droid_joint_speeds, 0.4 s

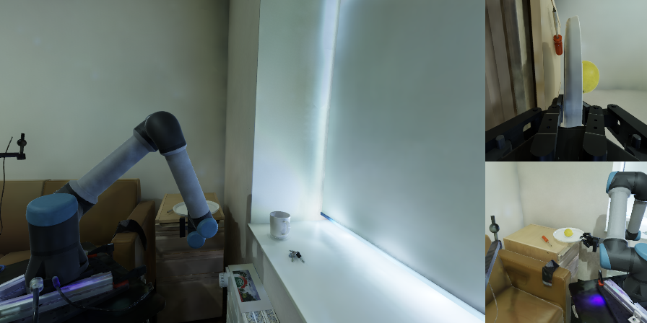R joints -207 -41 111 -69 15 89, 632 98 84, 67 75 -1, 1 0 100, 10. Camera -195 -844 549, 79 60 -13, 61 -79 2

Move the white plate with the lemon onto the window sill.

[-0.75, -0.27, 0.38, -0.07, -0.30, -0.03, 1.00]
